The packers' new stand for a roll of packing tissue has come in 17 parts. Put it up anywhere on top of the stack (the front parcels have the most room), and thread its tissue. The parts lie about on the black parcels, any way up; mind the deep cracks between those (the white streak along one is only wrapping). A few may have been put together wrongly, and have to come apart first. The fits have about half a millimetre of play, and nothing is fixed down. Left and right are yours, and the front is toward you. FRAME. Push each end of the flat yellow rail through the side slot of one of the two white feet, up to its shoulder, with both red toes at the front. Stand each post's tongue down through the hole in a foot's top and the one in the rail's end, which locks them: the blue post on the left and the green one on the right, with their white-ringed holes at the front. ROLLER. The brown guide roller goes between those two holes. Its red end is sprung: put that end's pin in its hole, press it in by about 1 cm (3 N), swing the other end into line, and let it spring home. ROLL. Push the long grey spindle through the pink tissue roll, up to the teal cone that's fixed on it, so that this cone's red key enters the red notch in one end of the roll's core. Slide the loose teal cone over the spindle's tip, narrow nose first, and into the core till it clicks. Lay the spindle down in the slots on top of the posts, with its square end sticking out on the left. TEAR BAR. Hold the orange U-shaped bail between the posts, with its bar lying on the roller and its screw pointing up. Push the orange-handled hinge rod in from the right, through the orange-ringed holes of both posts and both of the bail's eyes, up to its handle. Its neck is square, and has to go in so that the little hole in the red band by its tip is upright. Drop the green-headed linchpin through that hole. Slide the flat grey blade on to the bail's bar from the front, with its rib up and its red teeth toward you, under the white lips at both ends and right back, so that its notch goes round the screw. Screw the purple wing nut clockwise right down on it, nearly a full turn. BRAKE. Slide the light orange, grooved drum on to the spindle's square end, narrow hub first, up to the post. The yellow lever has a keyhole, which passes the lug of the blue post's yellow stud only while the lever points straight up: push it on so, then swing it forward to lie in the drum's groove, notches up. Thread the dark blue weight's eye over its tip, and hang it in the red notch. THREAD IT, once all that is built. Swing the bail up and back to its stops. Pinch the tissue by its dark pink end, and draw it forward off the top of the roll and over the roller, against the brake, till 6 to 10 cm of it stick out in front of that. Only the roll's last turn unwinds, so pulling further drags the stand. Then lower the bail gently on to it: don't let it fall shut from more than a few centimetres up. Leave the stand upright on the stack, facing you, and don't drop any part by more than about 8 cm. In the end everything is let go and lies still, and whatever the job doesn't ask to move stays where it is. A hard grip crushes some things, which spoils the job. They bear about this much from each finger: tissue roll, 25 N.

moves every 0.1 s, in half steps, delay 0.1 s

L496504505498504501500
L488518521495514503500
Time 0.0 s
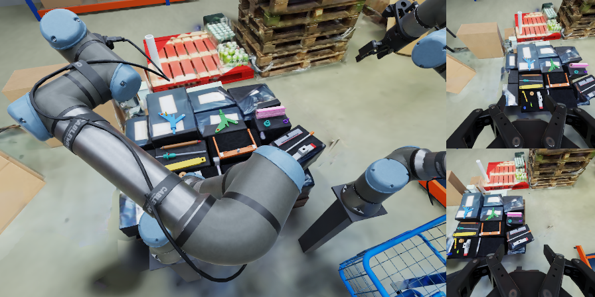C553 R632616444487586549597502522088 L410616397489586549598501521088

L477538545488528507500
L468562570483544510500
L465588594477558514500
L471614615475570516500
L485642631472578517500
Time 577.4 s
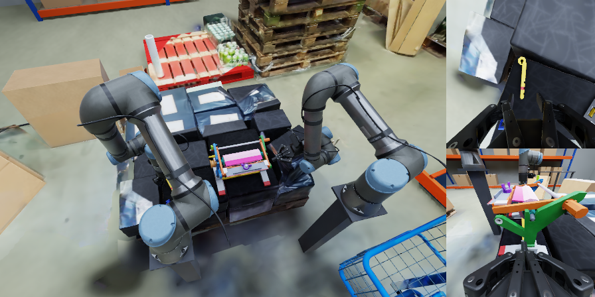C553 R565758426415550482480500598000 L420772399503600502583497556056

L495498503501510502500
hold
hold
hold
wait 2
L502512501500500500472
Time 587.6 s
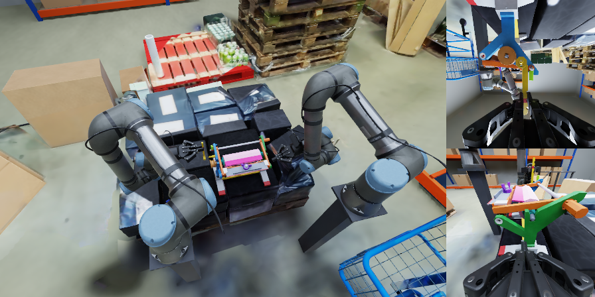C553 R565758426415550482480500598000 L470721422598498521479499598012

L506500502
L506500500
L506500500
L506500500
L508500502
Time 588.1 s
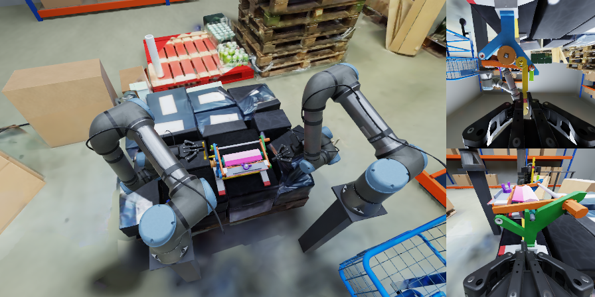C553 R565758426415550482480500598000 L471721422598498521479499598012

L508500502
L506500502
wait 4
L504500499
L506500500
L506500500
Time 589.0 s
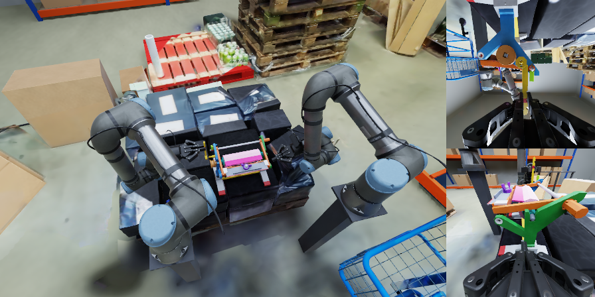C553 R565758426415550482480500598000 L472721422598498521479499598012

L506500502499500502490
L506500502
L506500502
hold
hold
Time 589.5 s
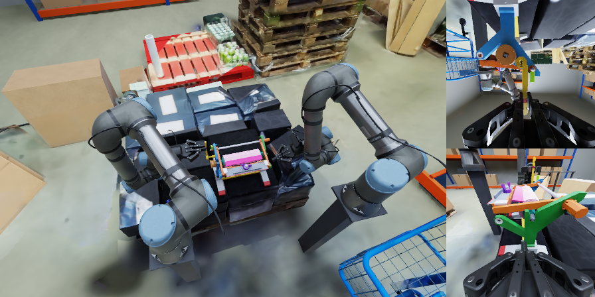C553 R565758426415550482480500598000 L473721422598499521479500598012

hold
hold
L500498500
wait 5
L502500501
L504500501
L504500501
L504500501
L506500502
L506500500
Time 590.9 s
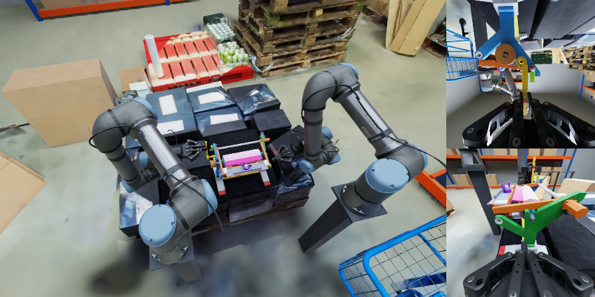C553 R565758426415550482480500598000 L474721422598499521479500598012

L504498499
L504500499
L504500501
L506500502
hold
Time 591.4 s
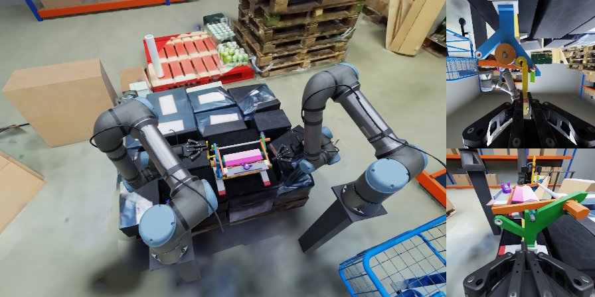C553 R565758426415550482480500598000 L475721423598499521479500598012

L504500501
L504500501
L506500502
hold
hold
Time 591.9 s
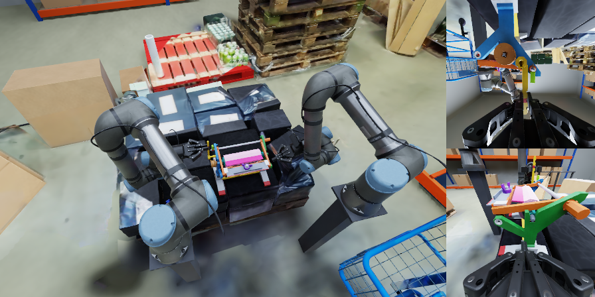C553 R565758426415550482480500598000 L476721423598499521479499598012

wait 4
L502500501499498502490
L504500499
L506500500
hold
hold
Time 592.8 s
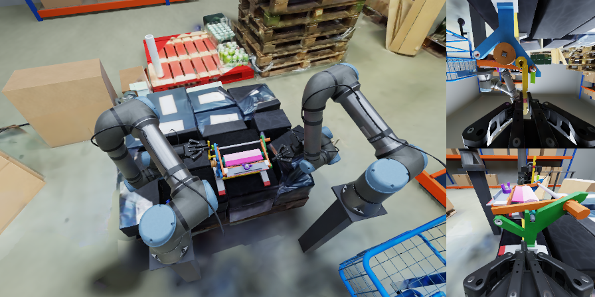C553 R565758426415550482480500598000 L477721423598500522478500598012

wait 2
L502500501
L504500501
L504500501
L504500499
L504500499
